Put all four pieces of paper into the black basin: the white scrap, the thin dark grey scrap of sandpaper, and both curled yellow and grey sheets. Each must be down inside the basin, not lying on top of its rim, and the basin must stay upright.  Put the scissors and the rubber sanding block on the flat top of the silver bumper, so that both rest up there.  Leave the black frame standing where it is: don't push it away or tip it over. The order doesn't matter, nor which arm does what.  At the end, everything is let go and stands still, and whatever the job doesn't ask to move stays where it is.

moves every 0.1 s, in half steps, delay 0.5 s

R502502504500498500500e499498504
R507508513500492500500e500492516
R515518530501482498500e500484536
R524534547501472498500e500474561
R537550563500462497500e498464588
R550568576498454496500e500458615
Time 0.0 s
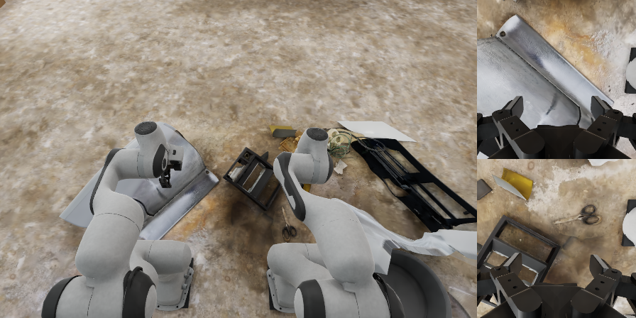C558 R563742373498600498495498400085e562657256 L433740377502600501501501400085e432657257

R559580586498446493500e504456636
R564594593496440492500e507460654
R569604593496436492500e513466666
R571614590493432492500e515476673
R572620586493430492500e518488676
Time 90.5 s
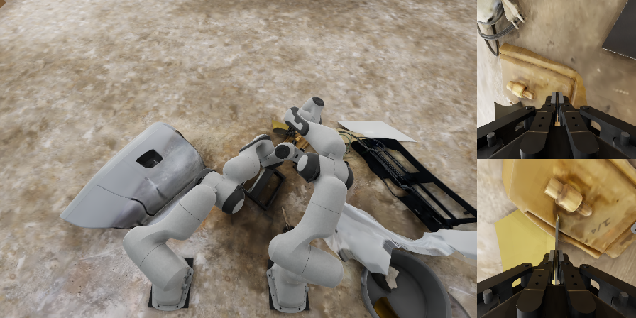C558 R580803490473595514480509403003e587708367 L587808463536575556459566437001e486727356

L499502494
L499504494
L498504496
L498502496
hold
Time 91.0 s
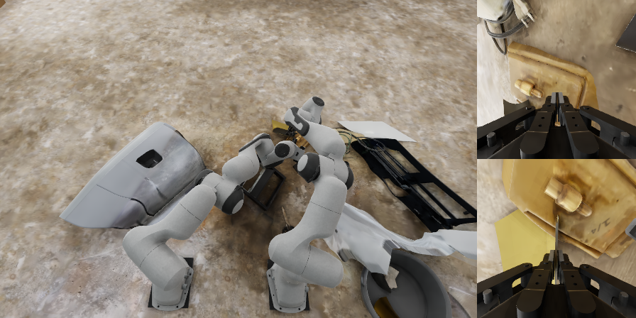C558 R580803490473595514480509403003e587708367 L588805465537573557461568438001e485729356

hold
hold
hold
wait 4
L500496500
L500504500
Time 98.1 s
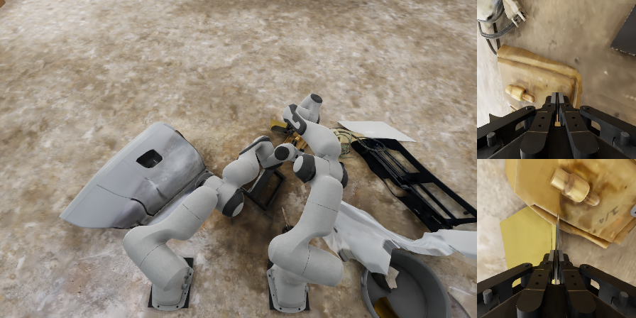C558 R578803493473595513479508402003e584713369 L588810465537573558460569439002e486735356

R513506503 L494508495
R513506503 L494508495
R505504507507500498497 L494508495
R496502512510500498497 L494508495
R487502516512500497497 L494508495
R477502515515498497497 L494508495
R469494513515498497497 L494508495
R460484512512498497497 L494508495
R461450507510496498497 L495506496
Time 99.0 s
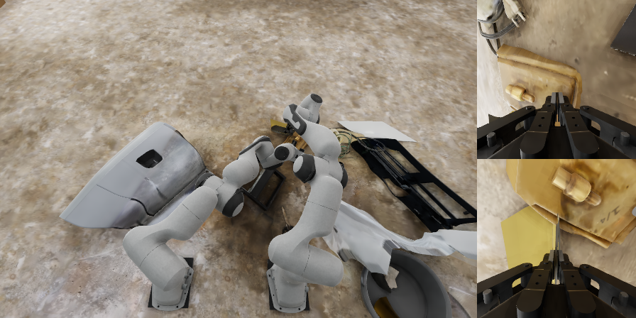C558 R578803494473595514479508403003e584713370 L588810465537573558461569439002e486735356

R466418504507496498497 L495506496
R478414495 L495506496
R505402484 L495492491
R527400470 L493478487
R541398459494500498497 L491466482
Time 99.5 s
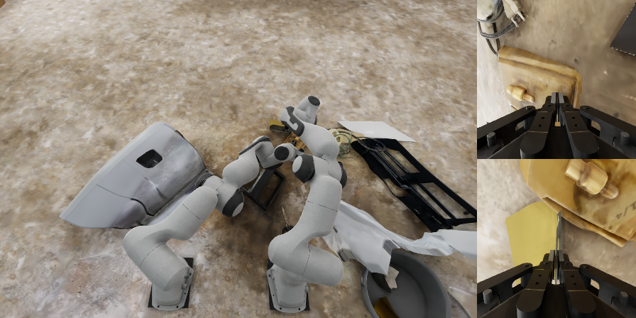C558 R576804498474594521478516404003e583713370 L588810465537573558461569439002e485735356

R532420454491498498497 L491466485
R537424448491498498497 L492452478499500504514
R542430444491496498497 L490440474500500503510
R552426442493496497497 L491428470500500503508
R542438444493494497497 L493430474
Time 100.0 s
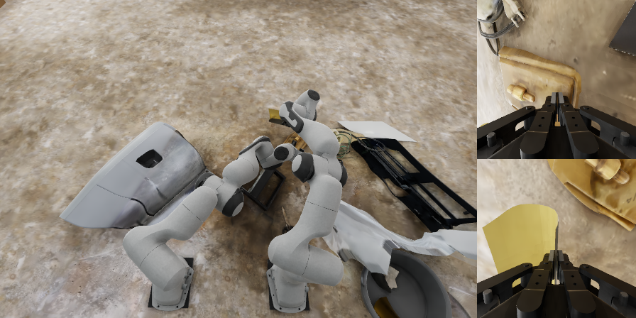C558 R575792502475593526479522405003e582709369 L588810465537573557461569438002e485734356

R545434444493494497497 L488428467500502503525
R546430442493492497497 L486428460500502503524
R553426440493492497497 L482428452499502504521
R541436443493492497497 L484434459499502504512
R543434443493494497497 L484432456499502504527
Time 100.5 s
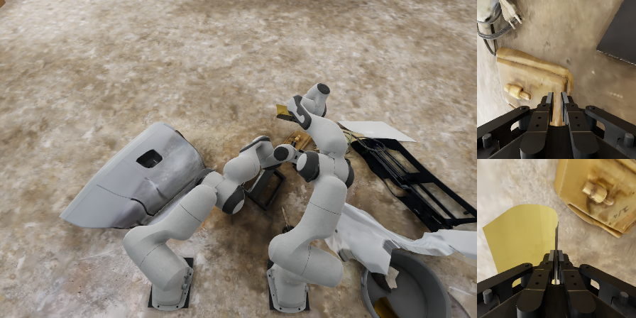C558 R585781500478594526478522405003e585702366 L587809461536575556461567436012e486726355

R539436444494494498497 L484432456501502506524
R538436446494494498497 L483432458502502504521
R535440446494492498497 L484434459502502504511
R522450451493492499497 L488440467
R507464457493494499497 L489440468502502501524
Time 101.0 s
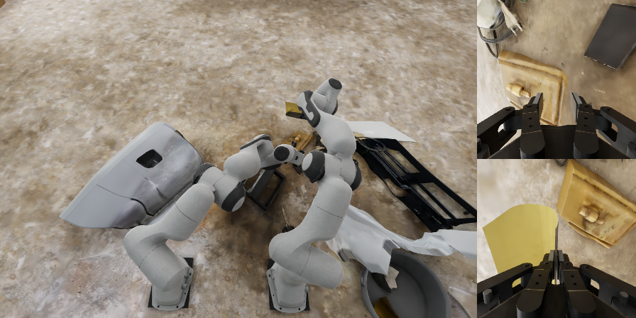C558 R596772497480594526479522405003e588698363 L585804455536576554460565435036e486715354

R493474464493494502497 L490442471502502501525
R486480466493494502497 L491442473502502501521
R485482467493494502497 L493442474503502503512
R487482469494494501497 L497444475
R488480470494494501497 L497446475
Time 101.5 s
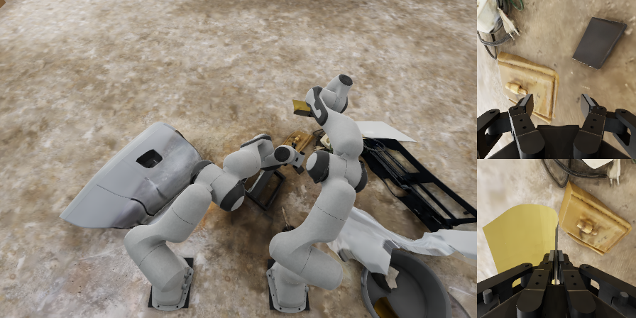C558 R606764493482595526480522405003e591694360 L582800449534578552459562433062e485704351

R490482471494496501497 L498446478
R490490474 L496446479504502501500
R493500479 L498448486
R496508486 L499452492
R498512493 L501454496
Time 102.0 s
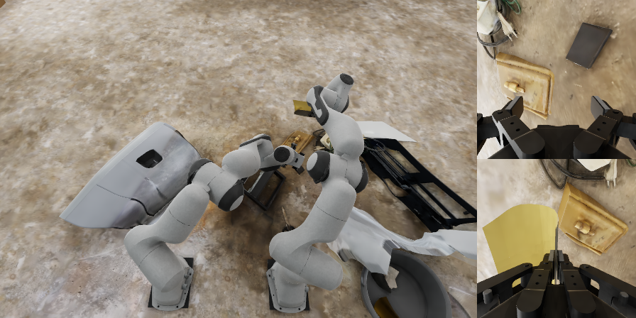C558 R606763492482595525481522404003e591693360 L581798445533580551458561432085e484699349

R498510499 L503458497
R499504504 L505458497
R499500507 L507458498
R501496508 L504460498
R501496508 L503472497
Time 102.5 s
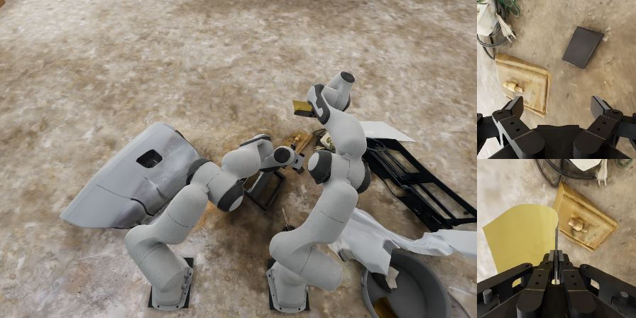C558 R605760489482596523482519403003e591690358 L580796442532580550458560432085e484696347

R501498508 L500488497
R501498508
R502498507 L498508499
R502500507 L499508502
R501500506 L502504504
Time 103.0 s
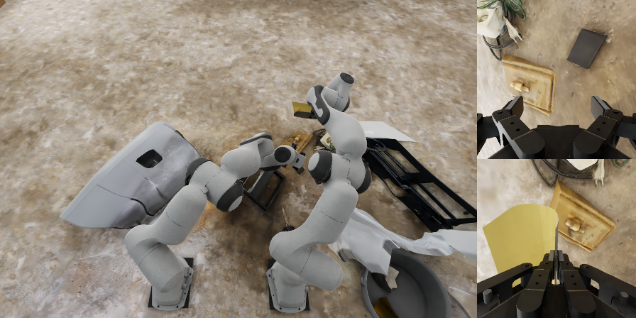C558 R604761488481596521483518403003e591689357 L580791442533579552458561433085e483694346

R502500504 L505502504
R502500504 L505500504
L505500504
L505500504
R500504503 L505500504
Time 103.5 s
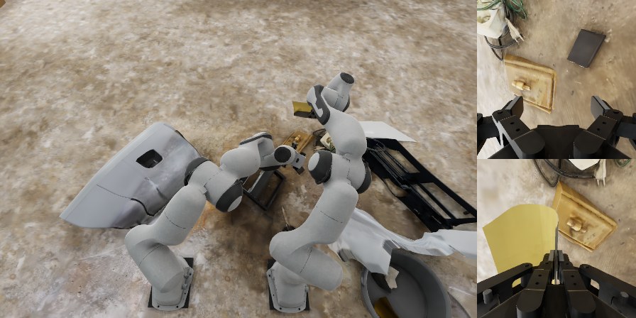C558 R604761488481596522482519403003e591689357 L579790441533579552457561433085e483692346

R499504502 L505500504
R499504502 L505500504
R499504502 L505500504
R517502495e505500497 L505500504
R565498473498506499497e518488484 L505502504
R639490432495516496497e536472462 L503504503
R724482377491528492497e554448433 L503504503
R687480386491522492497e543450440 L502504501
R723472328486528492497e544426413
R751464260482538493497e540406386
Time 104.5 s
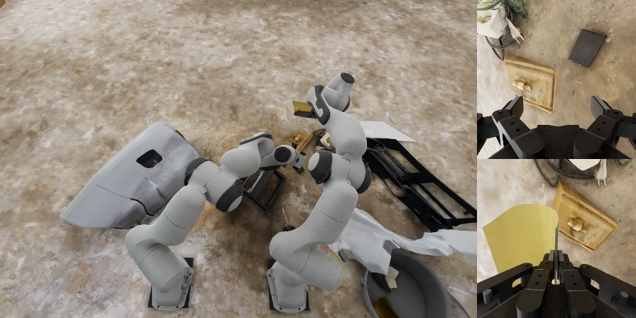C558 R605761488482596522482519404003e592689357 L580790442533579552457561434085e483692346

R685470295483530496497e524416404
R718462221480540497497e519402377
R629472291483528499497e501422409
R660466208482542501497e493410381
R595474279485530503497e484426411
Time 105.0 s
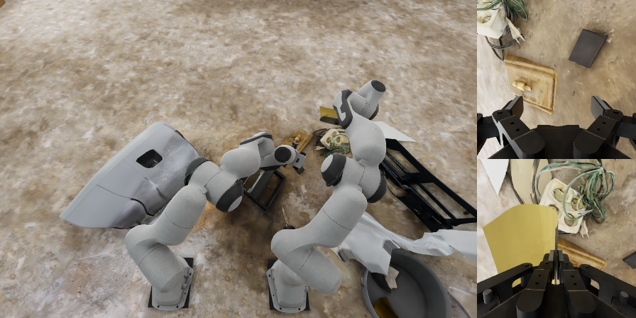C558 R644759472489597523467518407003e601686349 L580790442533579552457562434085e483693346

R627466179483546505497e475414378
R574474254488534506497e471430408
R586468156487548507497e455418380
R540474245491536505497e455434410
R535468156491550508497e435424389
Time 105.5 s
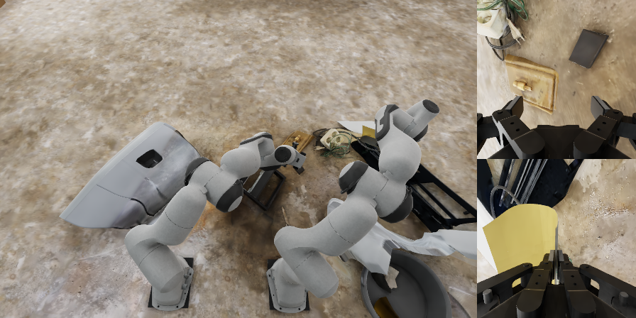C558 R686754431497598517446513417003e608675332 L580790442533579552457562434085e483693346

R500476251494536508497e440440418
R482472170497550510497e418434404
R463478265498536509497e429448432
R439476199501548511497e407444421
R433482290501534508497e421456445
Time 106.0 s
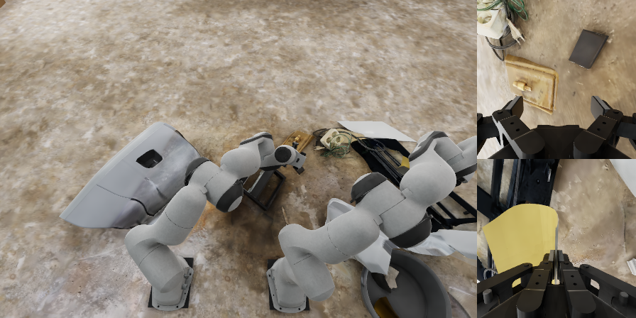C558 R711749379499599512425507434003e608666314 L580790442533579552457562434085e483693346

R403482240504546511497e401454438
R374482219507554511497e385454441
R386486288507542508497e401462457
R366486293509542508497e394466466
R360490329511540506497e395470480
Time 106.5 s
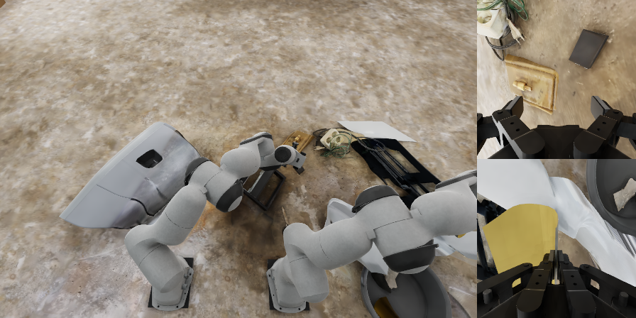C558 R716745331499599511411504455003e601658300 L580790442533579552458562434085e483693346

R362494359509536505497e400476487
R384498402507526503497e415480494
R415500455506514502497e438486501
R443500498505506504497
R462502516
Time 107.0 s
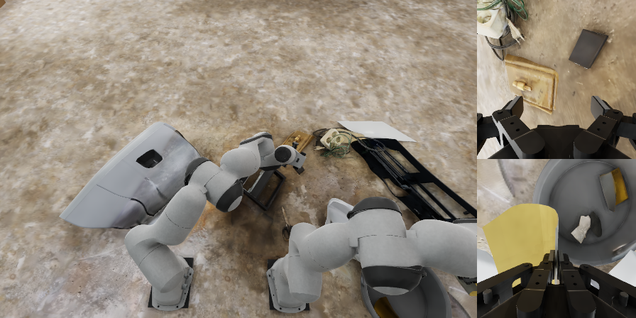C558 R703742279500599515401502486003e588652289 L580790442533579552458562434085e483693346

R467504515
R468504511
R468504508
R471500507
R479498504
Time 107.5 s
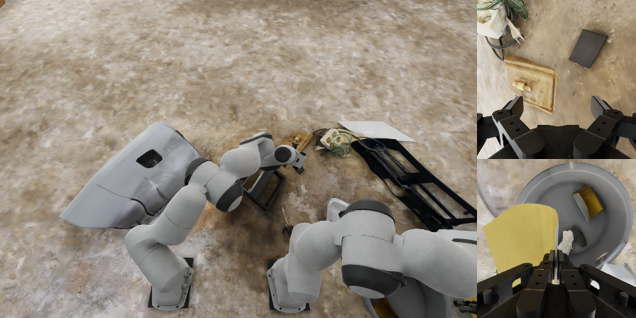C558 R690741262501598518400501499003e579650287 L580790442533579552458562434085e483693346

R486496502
R494498501
hold
hold
R506502499
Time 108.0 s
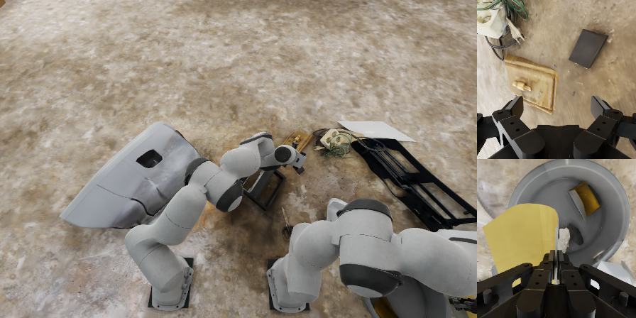C558 R687742263500598519400500499003e577650287 L580790442533579552458562434085e483693346

R504502498
R505502497
R505502497
R505502497
R504502498
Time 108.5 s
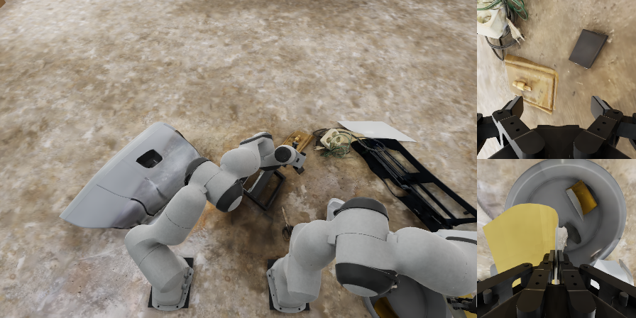C558 R686741264500598519400500500003e575649288 L580790442533579552458562434085e483693346

R504502498
R504532498
R504562498
R504588498
R507604498
R507608498
R506604499
R506602499499496494497
R506600499499496494497
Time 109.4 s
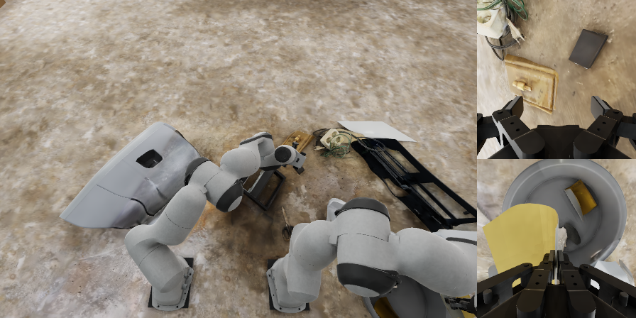C558 R685745264499598519400499501003e577650287 L580790442533579552458562434085e483693346

R506600499499496494497
R507600498499494494497
R507602498499494494497
R505600497499494494497
R505602497498494496497
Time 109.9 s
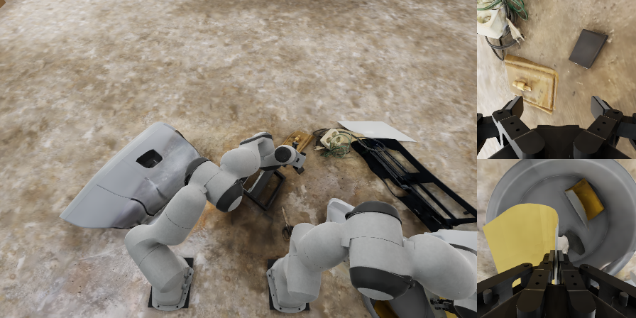C558 R685764264498598519400497502003e584651286 L580790442533579552457562434085e483693346

R505602497497494495497
R508602496497496495497
R508592496499496494497
R507582495499494494497
R508554493498494496540
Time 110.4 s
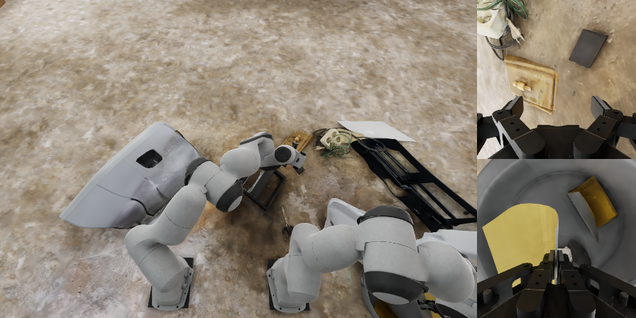C558 R685782264498598520400498502003e593655284 L580790442533579552457562434085e483693346

R509528492497494495540
R511510493498494493537
R513498493498494493527
R512498494498496493518
R511498493498496493509
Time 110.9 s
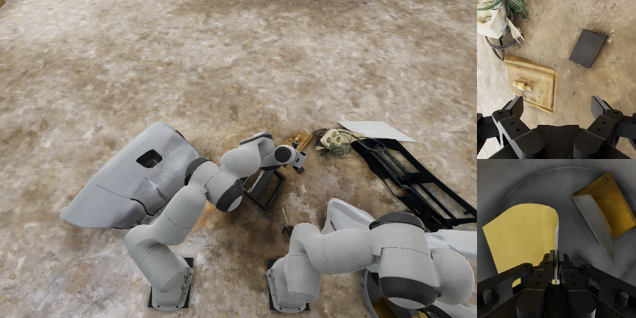C558 R685799264498598520400497502005e603660283 L580790442533579552457562434085e483693346

R509498495498496496500
R504500498
hold
hold
hold
